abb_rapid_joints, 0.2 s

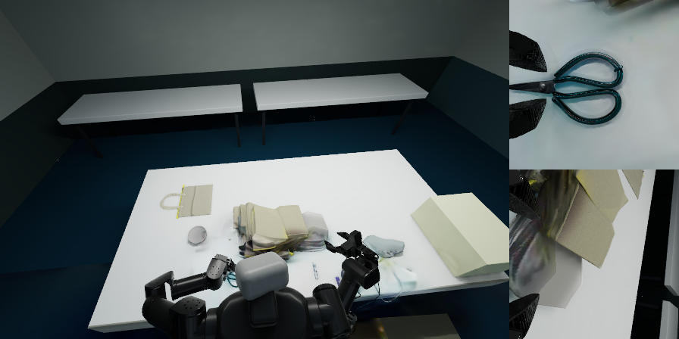R joints 3 -8 -46 -130 31 48 94, 383 -434 234, 76 34 -56, 40 -91 -1, 92. L joints -41 54 -85 -128 -40 57 -77, 299 194 25, 3 5 -100, -93 37 -1, 36. Camera -70 12 1349, 68 -4 -73, -9 -100 -3
T_ROB_R: MoveAbsJ [2.6,-7.7,-46.1,-129.7,30.7,48.0,93.6], vmax, fine, tool0;
T_ROB_R: g_MoveTo 92.4;
T_ROB_L: MoveAbsJ [-41.2,53.7,-84.8,-127.6,-40.3,56.7,-77.2], vmax, fine, tool0;
T_ROB_L: g_MoveTo 35.7;

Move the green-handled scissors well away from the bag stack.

T_ROB_L: MoveAbsJ [-40.9,53.6,-84.8,-127.3,-40.1,56.5,-76.8], vmax, fine, tool0;
T_ROB_L: g_MoveTo 36.3;
